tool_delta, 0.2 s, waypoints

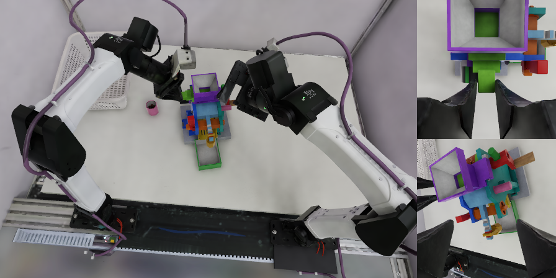R 78 558 406, -28 66 70, 86 49 -12, 85. L -76 616 472, 72 68 10, 15 -2 -99, 23. Camera 829, 1 89 46, 100 -1 0

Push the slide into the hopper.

R500500500500500500501 L500499502501500501534
